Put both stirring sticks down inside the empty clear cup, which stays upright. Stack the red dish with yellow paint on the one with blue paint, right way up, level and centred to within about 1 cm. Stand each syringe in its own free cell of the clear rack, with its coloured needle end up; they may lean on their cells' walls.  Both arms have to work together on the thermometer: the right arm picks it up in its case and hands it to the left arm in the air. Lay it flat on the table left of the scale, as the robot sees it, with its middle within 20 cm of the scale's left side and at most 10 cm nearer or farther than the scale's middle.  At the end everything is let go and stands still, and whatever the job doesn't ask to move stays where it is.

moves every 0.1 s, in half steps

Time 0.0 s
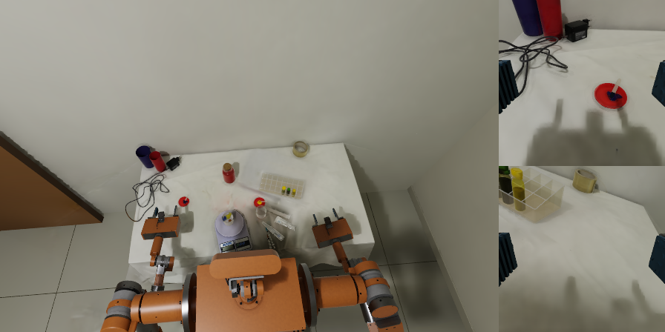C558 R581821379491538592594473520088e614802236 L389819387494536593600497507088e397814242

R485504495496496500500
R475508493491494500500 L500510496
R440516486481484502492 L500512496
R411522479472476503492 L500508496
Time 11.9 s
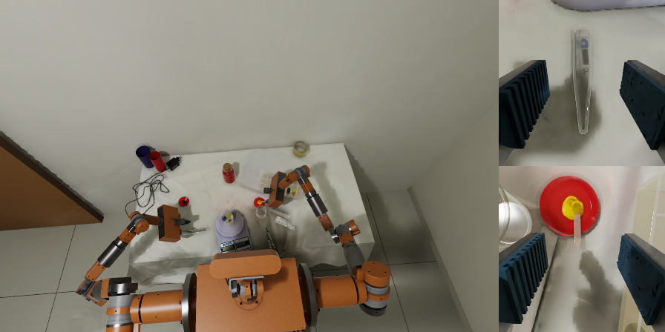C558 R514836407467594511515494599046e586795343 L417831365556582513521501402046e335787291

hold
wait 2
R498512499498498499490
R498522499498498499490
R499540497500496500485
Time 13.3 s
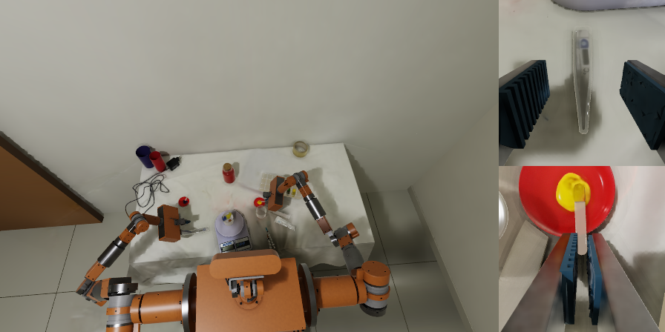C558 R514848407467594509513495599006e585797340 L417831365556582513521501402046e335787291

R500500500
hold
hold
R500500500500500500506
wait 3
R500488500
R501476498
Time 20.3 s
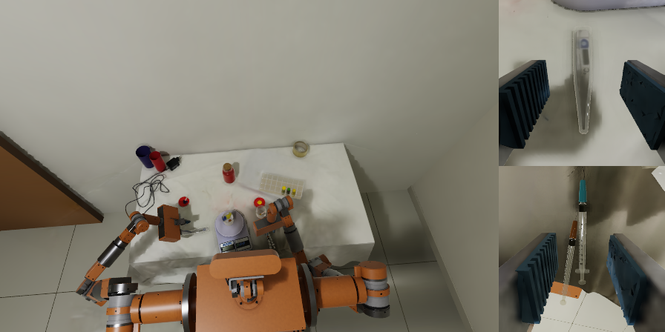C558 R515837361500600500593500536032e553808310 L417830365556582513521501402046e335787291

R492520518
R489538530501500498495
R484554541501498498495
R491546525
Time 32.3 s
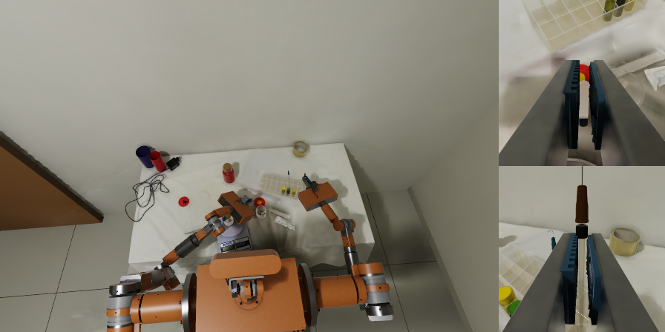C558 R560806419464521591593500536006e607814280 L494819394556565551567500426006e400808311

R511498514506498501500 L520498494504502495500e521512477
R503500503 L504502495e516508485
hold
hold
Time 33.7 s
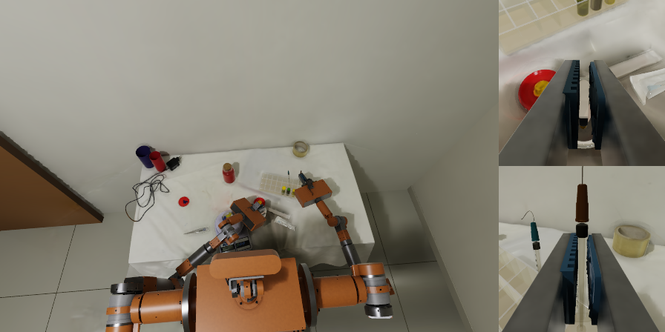C558 R558817429463517591593501537006e613812289 L508830391558562552566500425006e413812299

R501544494 L498540499e511508472
R502530496 L498524499e515506476
R500500500500500500500 L500500500
R500500500500500500500 L500500500
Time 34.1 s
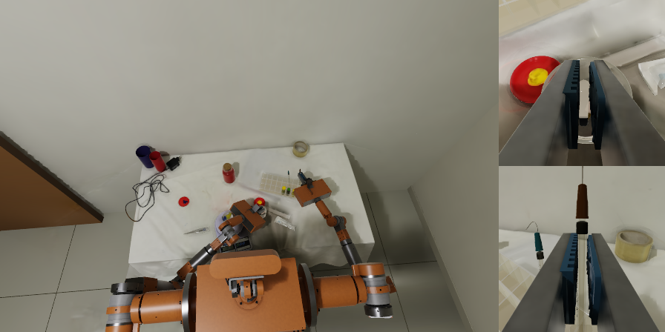C558 R557815430463514592593503537006e615812290 L507836391558563552567501425006e415813295

R487500499 L500504500
R496502498
hold
hold
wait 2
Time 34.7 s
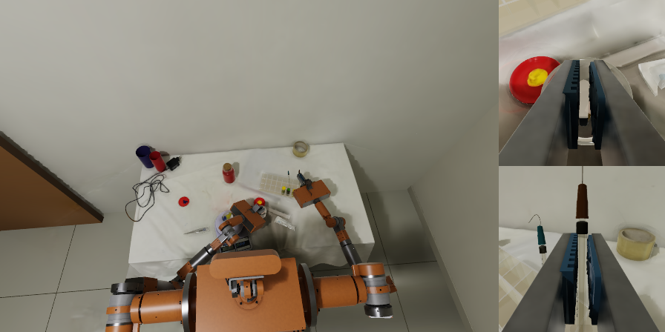C558 R556817429462514592593502538006e617811290 L507836391558563552567501425006e415813295

R503498499502500501500 L500500500500500500514
R504498500506500501500 L500500500500500500509
R510498498511500500500
R512496497513500499500
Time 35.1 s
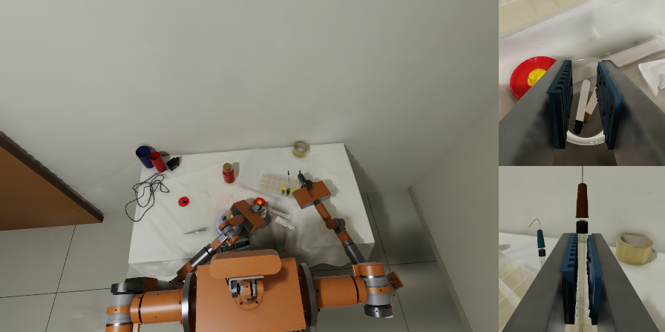C558 R557816429462508592593502538006e623808292 L507836391558563552567501425015e415813295

R509500495509500500500
R508500497504500500500 Le514502489
R504506500 Le514502489
R502514501
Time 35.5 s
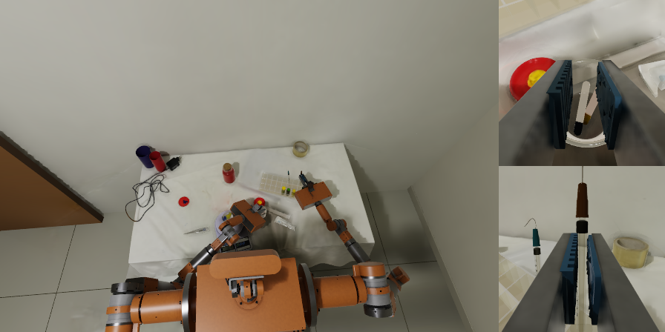C558 R558817428463504593593501537006e629805295 L508836391558562552567500425015e416813294

R500520500
R500524500
R500524500
R500526500
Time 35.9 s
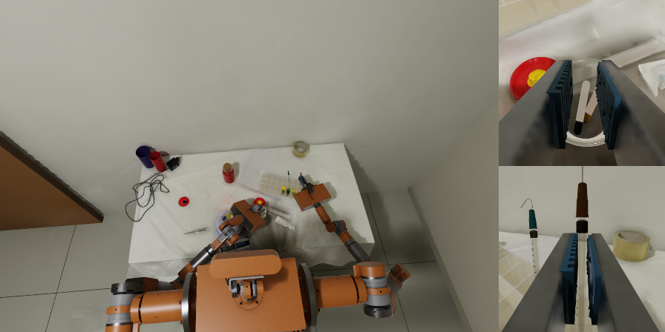C558 R558822428463504593593501537006e630804296 L508836391558562552567501425015e416813294

R500522500
R500516500
R500508500500500500517
R502502501500500500517 Le508500493
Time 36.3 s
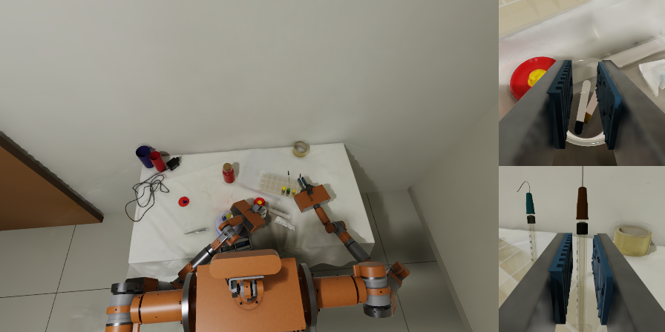C558 R558825428463504593593501537017e630804298 L507836391558563552566501425015e416813294

R502500501500500500509 Le508500493
hold
hold
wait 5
R502498490 L500488500
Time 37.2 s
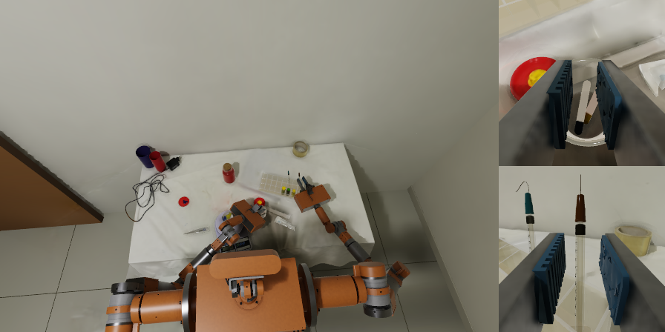C558 R558824428463504593593501537022e631804297 L507836391558563552567501425015e417813294

R506496481 L500476500
R514492465 L503464503499504502500
R521490448 L501456507498508505500
R523484440500500500523 L498474519491522516517
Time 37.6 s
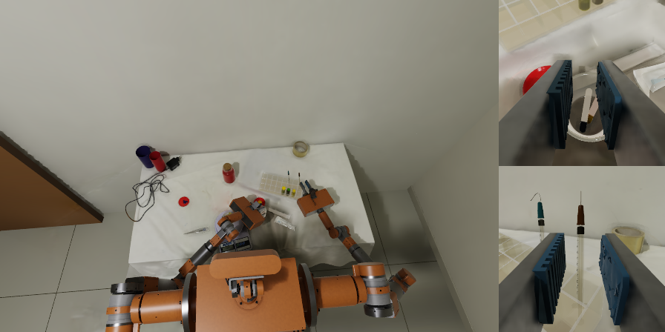C558 R562822420463504593593501537027e634803289 L507830391558567547562501422019e418810301

R525480439500500500523 L498498530484536526517
R518484455501500498524 L497500540487540529524
R512492473501500498512 L494504541486542531515
R507498485 L492504542490540533522
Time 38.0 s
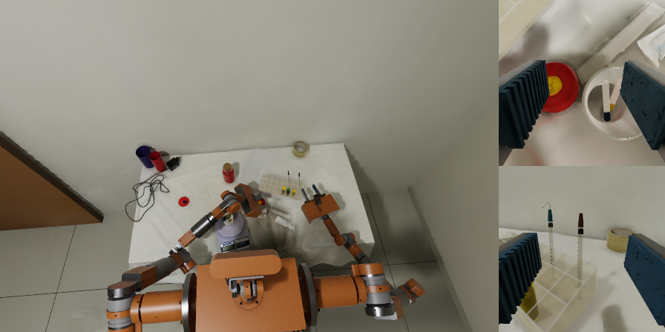C558 R565819412463504593593500537055e638801281 L506832398551584520535502406051e417795328

R502500496 L493504539491540533515
L493502539493536530519
L496500538494534528513
L497500525497524521509
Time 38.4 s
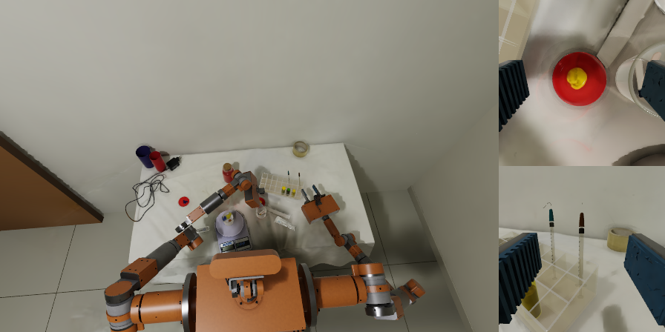C558 R565819411463504593593500537055e638801280 L505834404536593504510501400074e425776344

L498498514499512513500
L502498505500506504500
L503496503
hold
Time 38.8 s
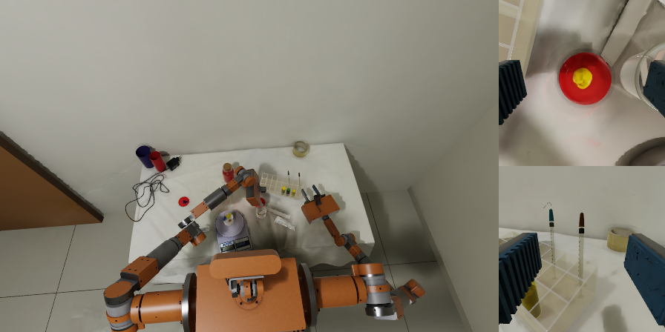C558 R565819411463504593593500537055e638801280 L506833406531595502503501400077e429770347

hold
hold
L500502500500494500500
L500502500500486500500
L500500500500472500500
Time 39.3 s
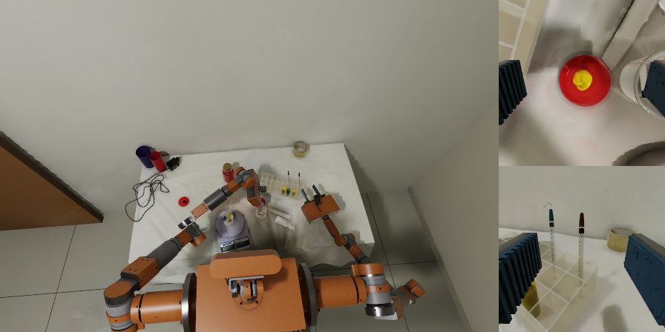C558 R565819411463504593593500537055e638801280 L506833406531595505512501401077e429772346

L498502499500460500500
L498502499498452499500
L500502500498448499500
L501502498500446500500
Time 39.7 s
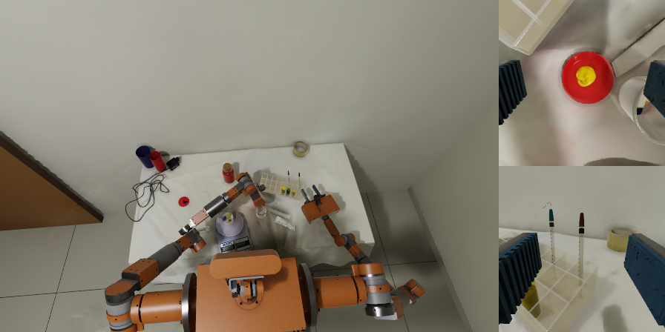C558 R565819411463504593593500537055e638801280 L505833407527595516548501413077e430778341

L501502498500446500500
L502504496498448499500
L501502498498448499500
L501502498500446500500
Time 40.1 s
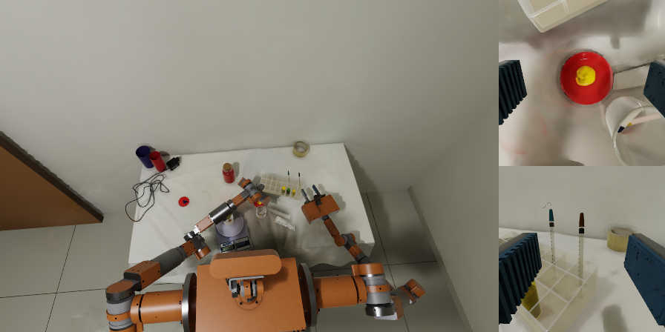C558 R565819411463504593593500537055e638801280 L504834407519595525580500440077e435782336

L502502496500446500500
L503502497500452500500
L503502499500456500500
L502500496499470497500
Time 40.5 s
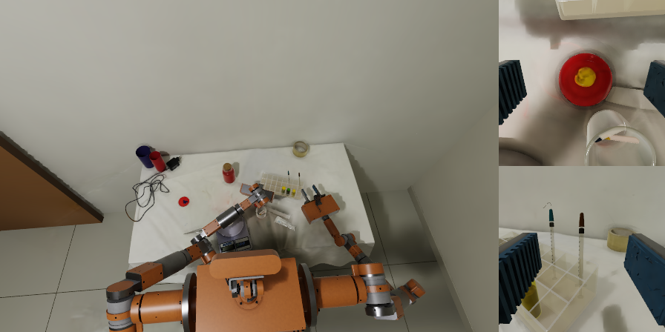C558 R565819411463504593593500537055e638801280 L505834407509595530596500471077e441782332

L502500496499484497500e500494504
L500500500500492500500e496494509
hold
hold
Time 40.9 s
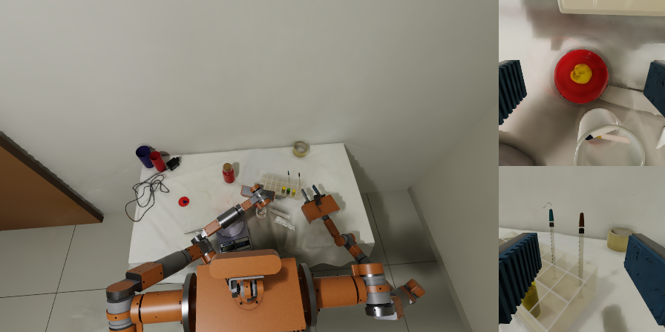C558 R565819411463504593593500537055e638801280 L505834406508595530597499477077e442782332

hold
L500512500500496500500
L499526502500494500500
L497550501500490500496
L497570503499484502500
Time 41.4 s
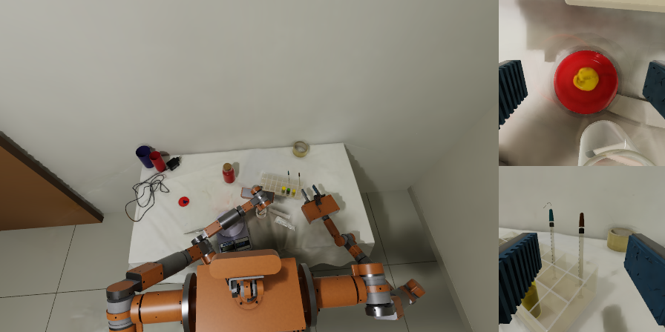C558 R565819411463504593593500537055e638801280 L504842408506595531599500483075e442782332

L498556499499490502500
L497536497
L498524499
L500518500
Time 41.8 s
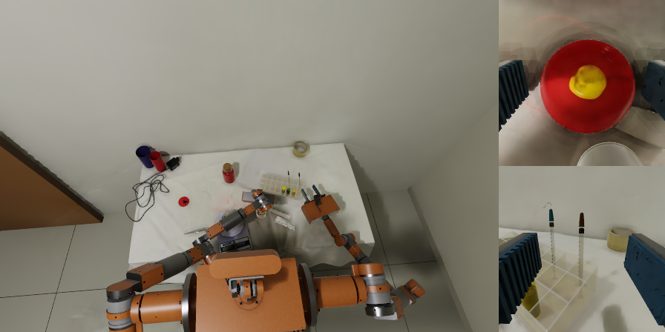C558 R565819411463504593593500537055e638801280 L504849408504595531599500486075e443783330

L500508500500500500495
L500500500500500500495
L500500500500500500490
L501500498500500500490
